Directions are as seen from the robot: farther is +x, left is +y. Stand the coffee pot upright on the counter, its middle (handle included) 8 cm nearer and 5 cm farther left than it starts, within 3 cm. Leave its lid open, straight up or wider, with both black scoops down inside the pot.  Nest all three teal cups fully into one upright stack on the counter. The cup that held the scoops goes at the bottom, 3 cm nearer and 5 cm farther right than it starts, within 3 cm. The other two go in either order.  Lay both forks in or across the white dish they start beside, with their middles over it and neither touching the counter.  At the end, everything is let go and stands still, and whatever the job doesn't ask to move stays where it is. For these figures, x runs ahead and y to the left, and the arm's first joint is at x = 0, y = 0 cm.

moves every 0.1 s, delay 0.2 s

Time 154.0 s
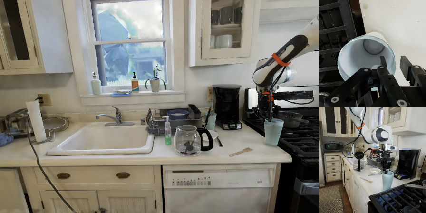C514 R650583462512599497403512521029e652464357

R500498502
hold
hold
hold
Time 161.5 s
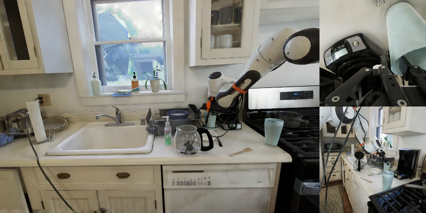C514 R598587516522583551416490553026e628489383

R500498499
R499497499
R499497499
R499498498
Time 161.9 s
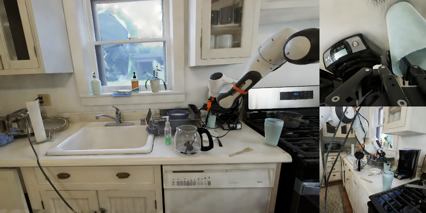C514 R598587516522583552416489553026e629489383

hold
hold
hold
hold
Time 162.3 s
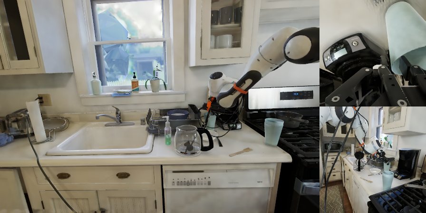C514 R598586516521583552416489553026e629489383

hold
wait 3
R500500500500500500474
R500500500500500500474
R501500500500500500477
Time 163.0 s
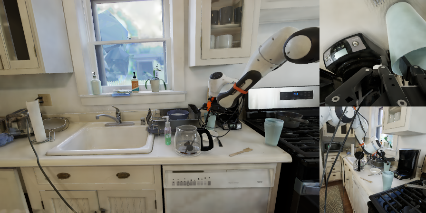C514 R598586516522583552416489553025e628489383

R501500500500500500486
R500500500500500500495
hold
hold
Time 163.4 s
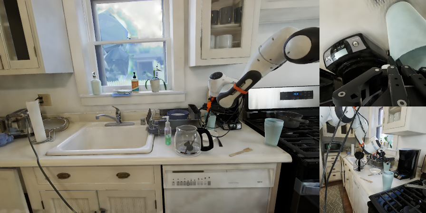C514 R598587516522583552416489553004e628488383

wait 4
R503478499500498500496
R505456497500496500496
R516441487500494499496
R528437477498493499496
R536450467497493500496
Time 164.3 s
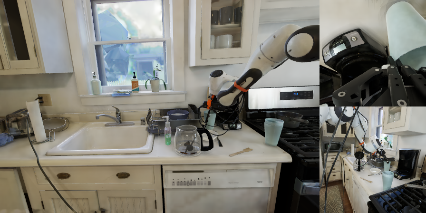C514 R598581517521582554415488551004e630486381

R539464462496493500496
R536476460496493501496
R532482462497492502496
R531484463498492503496
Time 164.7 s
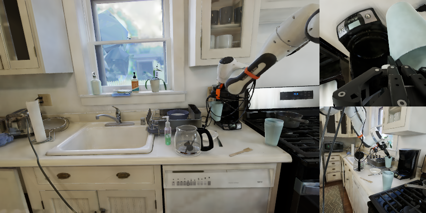C514 R609564511521581555412490547004e637475372

R531483465498493503496
R531481465499493503496
R531479466499493503496
R531479467500493503496
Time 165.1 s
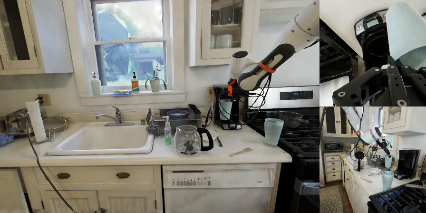C514 R620560501518582554410491543004e643467362

R532478468500493502496
R533478468500493502496
R533478469500493502496
R534478470501493502496
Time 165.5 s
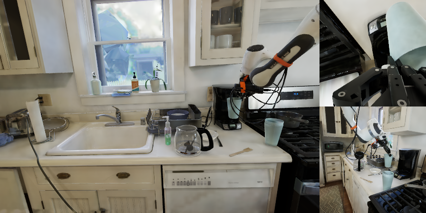C514 R630555492515583554408491539004e649462351

R534478471501493502496
R535478471501493502496
R535480471501493502496
R536482471502493502496
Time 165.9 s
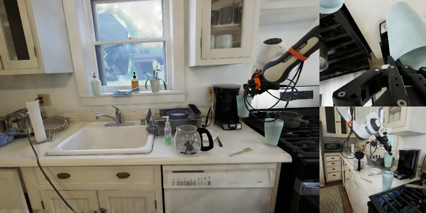C514 R640550483512583554407491535004e654458340

R536484471502493502496
R537487471502493501496
R537489471502493501496
R535491473503494501496
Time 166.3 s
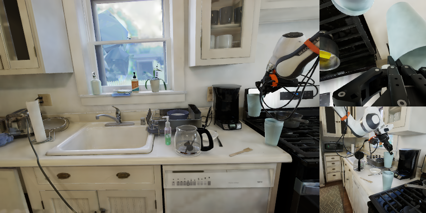C514 R651547474509584554405491530004e658457329

R525491481503495501496
R521492485503495501496
R518492489503496501496
R517492492503496501496
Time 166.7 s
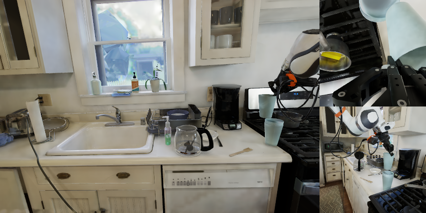C514 R661546465507584554404491526004e663457320

R516491494503496501496
R513491496503497501496
R511490498504497501496
R509490500504497501496
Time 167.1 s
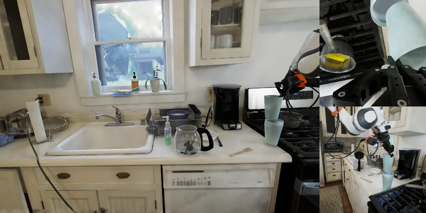C514 R666547460505584554403491524004e665458315

R509490500503497501496
R510490501503498501496
R509490501503498501496
R507490503503498501496
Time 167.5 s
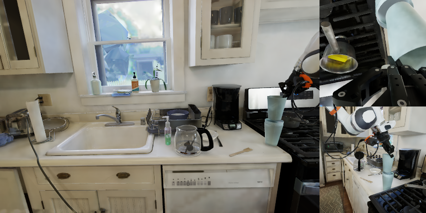C514 R669547458504584554403490523004e666458313

R505489505503498501496
R503489506503498501496
R502489507503498501496
R502489508503498501496
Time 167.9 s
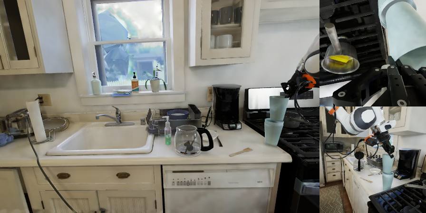C514 R670548456504584554403490522004e667459311

R502489508503499501496
R503490507
R502492506
R502495505
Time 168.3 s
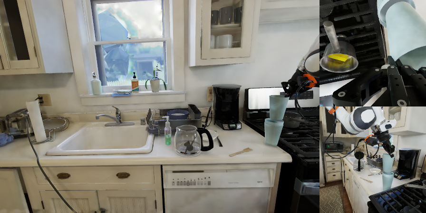C514 R670546457503583555403489521004e667459311

R502498504
R501500502
R501501501
R501502501
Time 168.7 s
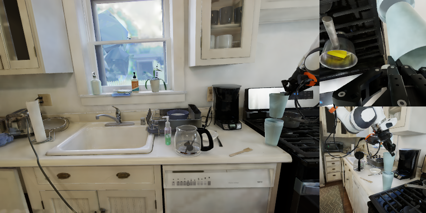C514 R671544458502582557403488521004e667459311

R501502501
R501502501
R501502501
R501502501
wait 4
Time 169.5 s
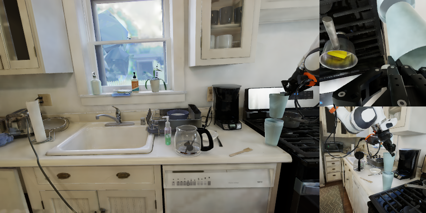C514 R671545458502583556403489521004e667459311

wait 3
R500515501
R499530502
R499542502
R498550501
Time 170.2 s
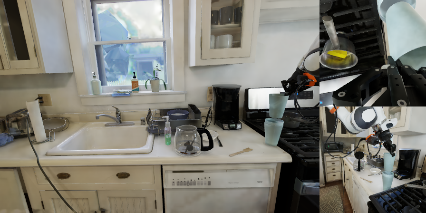C514 R671546459503582557403489521004e667458313

R498552501
R497549501
R497535501
R496530500
